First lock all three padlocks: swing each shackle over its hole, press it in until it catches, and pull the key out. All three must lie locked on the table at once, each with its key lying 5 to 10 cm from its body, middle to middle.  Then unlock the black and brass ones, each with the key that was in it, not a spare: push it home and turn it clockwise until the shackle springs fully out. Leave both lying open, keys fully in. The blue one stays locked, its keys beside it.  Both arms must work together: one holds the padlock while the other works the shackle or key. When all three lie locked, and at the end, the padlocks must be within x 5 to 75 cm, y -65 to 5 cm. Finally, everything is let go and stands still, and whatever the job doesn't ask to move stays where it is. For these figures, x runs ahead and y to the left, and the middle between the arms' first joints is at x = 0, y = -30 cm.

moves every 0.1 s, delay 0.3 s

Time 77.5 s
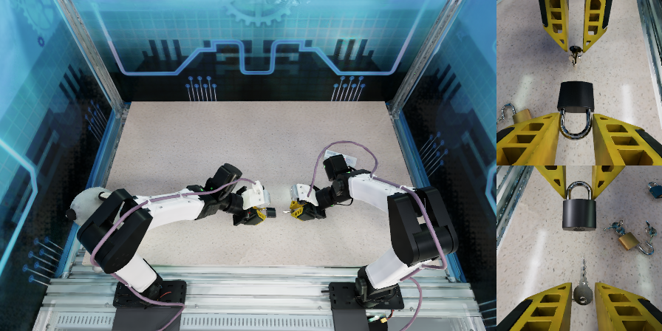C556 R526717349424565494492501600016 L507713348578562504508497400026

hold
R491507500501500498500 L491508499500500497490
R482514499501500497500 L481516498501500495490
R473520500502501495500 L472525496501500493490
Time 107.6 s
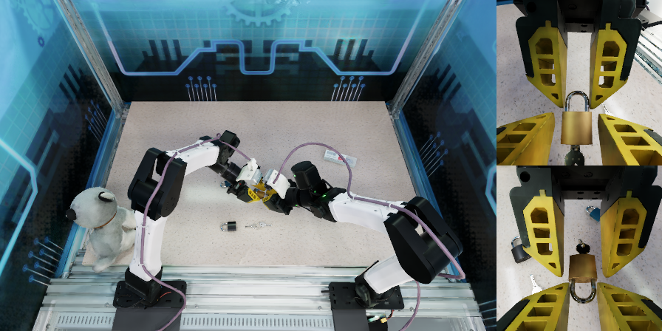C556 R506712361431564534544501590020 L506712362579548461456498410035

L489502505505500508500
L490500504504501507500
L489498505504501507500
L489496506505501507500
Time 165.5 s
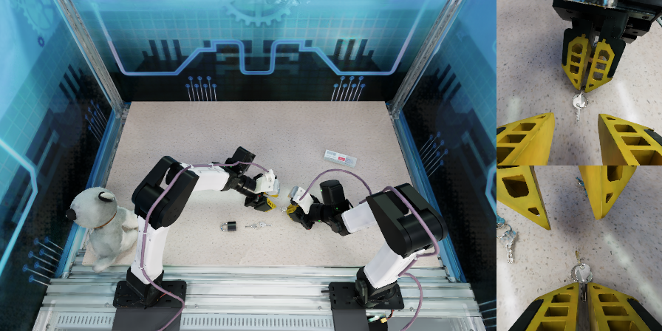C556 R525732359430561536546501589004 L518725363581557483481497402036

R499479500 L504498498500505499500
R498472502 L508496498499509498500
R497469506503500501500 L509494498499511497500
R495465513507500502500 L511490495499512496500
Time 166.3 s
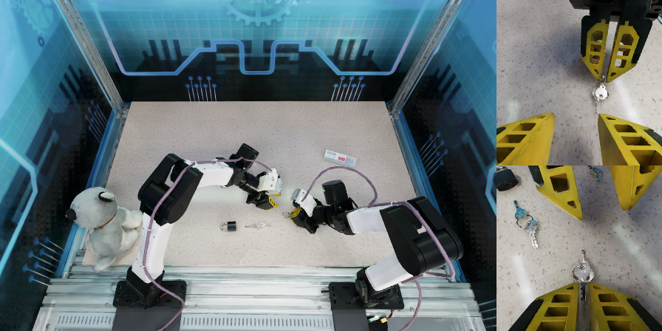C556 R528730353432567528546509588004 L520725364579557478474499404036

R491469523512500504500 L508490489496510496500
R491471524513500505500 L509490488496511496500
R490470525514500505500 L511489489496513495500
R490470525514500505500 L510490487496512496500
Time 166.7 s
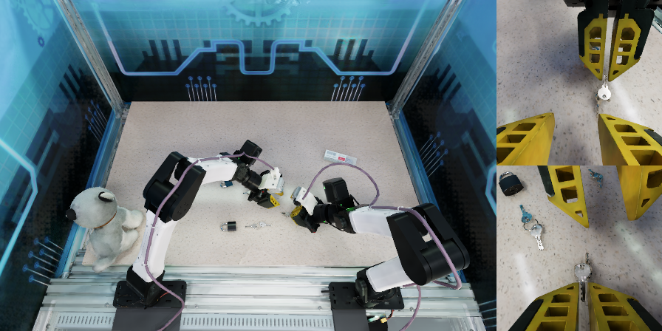C556 R528728352432568527546511588004 L522724364578556472466500406036

R490470525514500505500 L506491487496509496500
R491473523513500505500 L503493487496506497500
R493480517510500504500 L502493488495504497500
R495487512508500503500 L503493490496503497500
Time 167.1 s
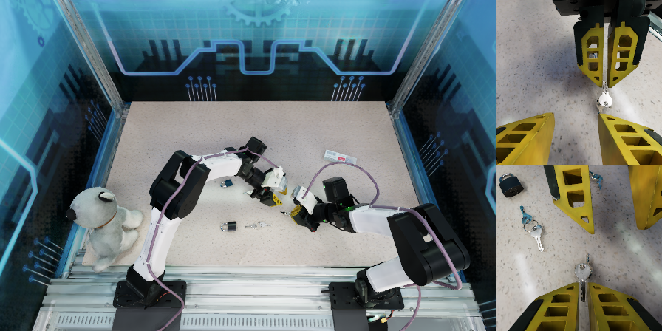C556 R528727352432568527546511588004 L524723364577554466459501409036

R496491508506500502500 L503493491496503497500
R497493506504500502500 L503494493497502498500
R498496504 L503495496
R499498502 L502496499
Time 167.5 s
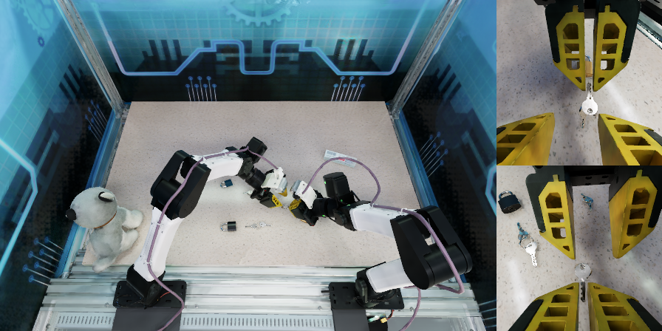C556 R526722357430564533546505589004 L524723362576553462455500411036

L501498500
hold
hold
hold
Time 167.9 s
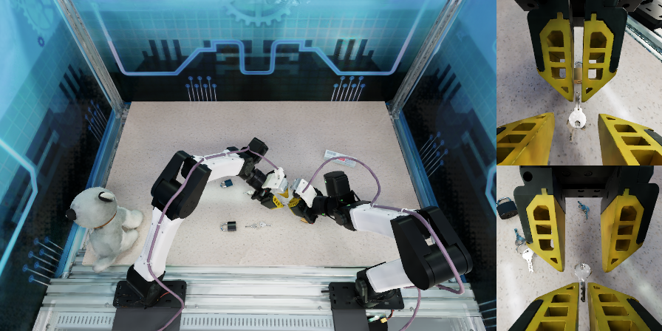C556 R526720359429562535546502589004 L525722360576551459454499411036

hold
hold
hold
hold
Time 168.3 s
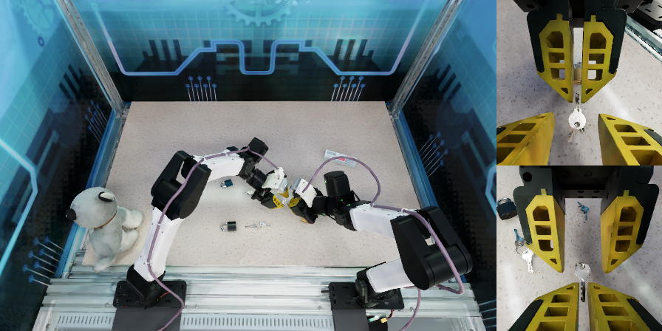C556 R526720359429561535546502589004 L525721360576551459454499411036

hold
hold
hold
hold
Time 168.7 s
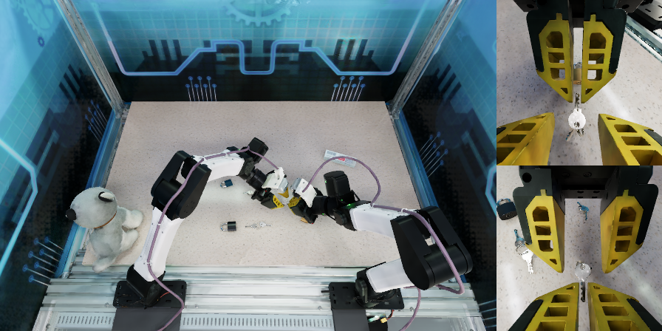C556 R526720359429561535546502589004 L525721360576551459454499411036

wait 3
L501500499
L503500497
L503500497
L503500498
L501500500501500500495
L500500502501500500495
L500500502501500500490
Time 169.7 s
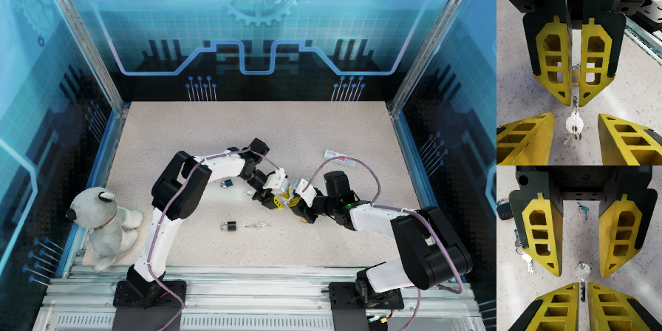C556 R526720359429561535546502589004 L525721359576551459454497411036

L500500502501500500490
L500500502501500500490
L500500502501500500490
L500500502501500500490
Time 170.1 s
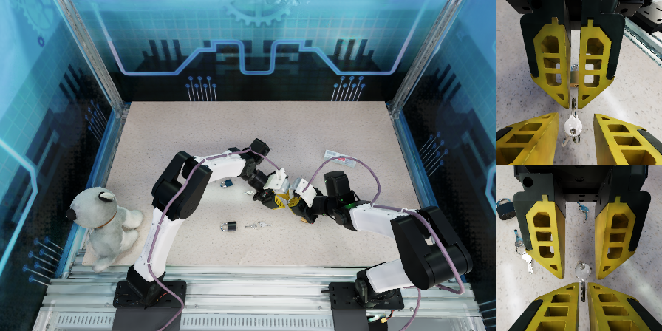C556 R526720359429561535546502589004 L526721359575551459454497411026

L500500501501500500492
L500500501501500500493
L500500501501500500495
L500500501500500500495
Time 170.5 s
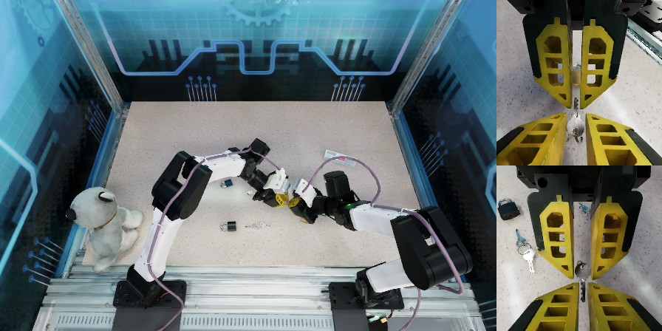C556 R526720358429561535546502589004 L526721359576551459454497411014

L500500501501500500505
hold
hold
hold
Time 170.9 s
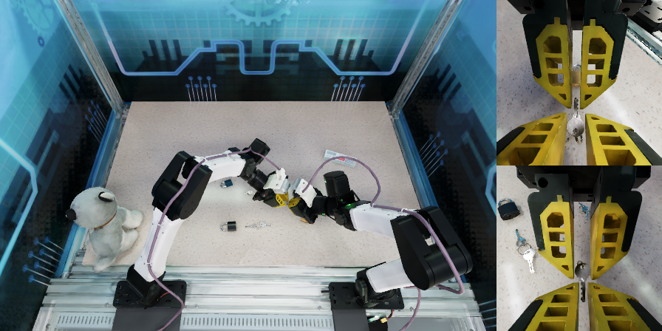C556 R526720358429561535546502589004 L526721359576551459454497411014

R501500500500500499514
R501501500500500499510
R501501500500500499506
hold
R501502499
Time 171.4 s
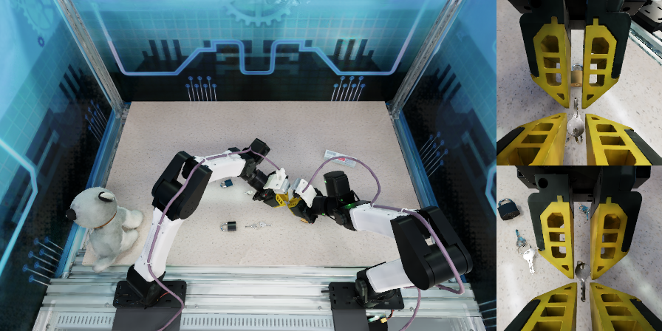C556 R525720359429561535546502589011 L526722359575551459454497411014

R501502499
hold
R513501493501500502500
R525501487502500504500
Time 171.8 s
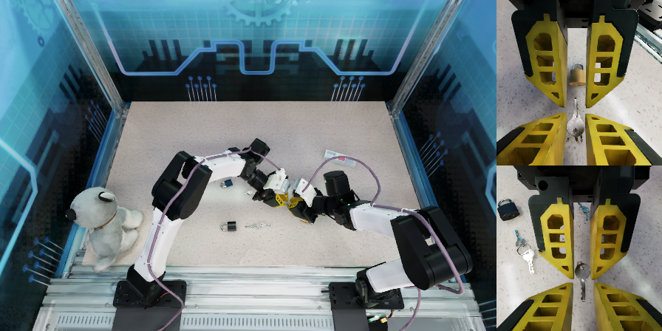C556 R526720359429562535546502589014 L526722360575552459454498411014

R533502481503499507531
R530504475503496509531
R520504473503493510517
R508502477503492509500
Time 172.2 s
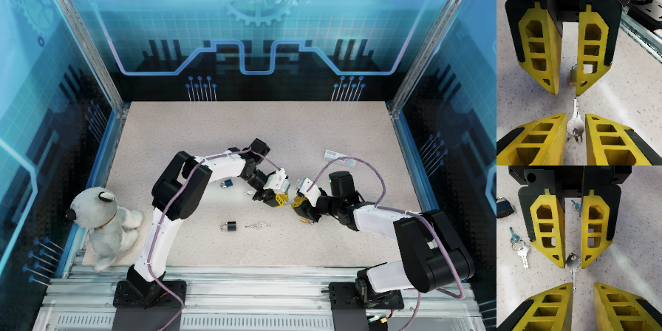C556 R531720359430560539549501587021 L526722360575552459454498411014

R504500479503492509500
R504499481504492509500
R506499482504494508500
R505500482503494508500
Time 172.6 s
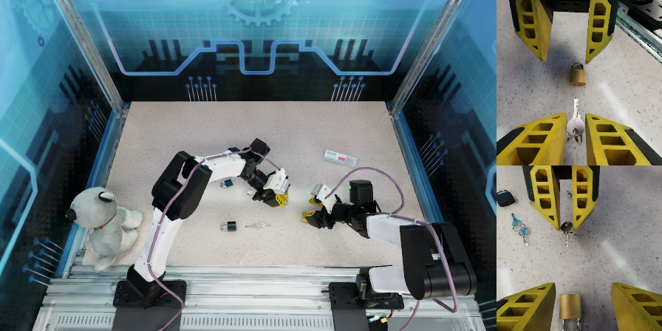C556 R539721355427555540549502587044 L526722360575552459454498411014

R503500482503494507500
R503501483502494507500
R502503481501495507500
R502504480499495507500
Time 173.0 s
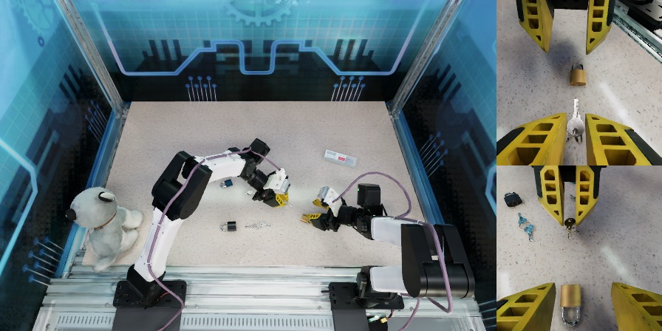C556 R542720354424550541548501588044 L526722360575552459454498411014

R499506480497495506500
R497505482497495506500
R495506483496496505500
R495505484496497505500
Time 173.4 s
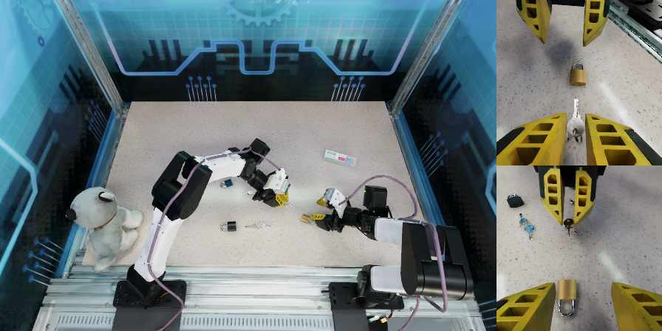C556 R545719353422546542547497588044 L526722360575552459454498411014

R495505485496497505500
R495505485496497505500
R497504487496498504500
R498503492498499502500
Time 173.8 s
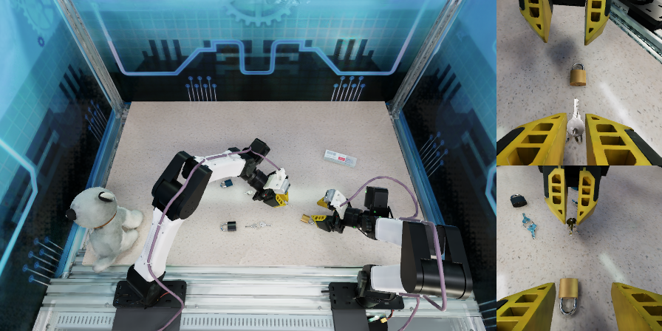C556 R545720352421545541545497589044 L526722360575552459454498411014

R499501496
R499500498
hold
hold
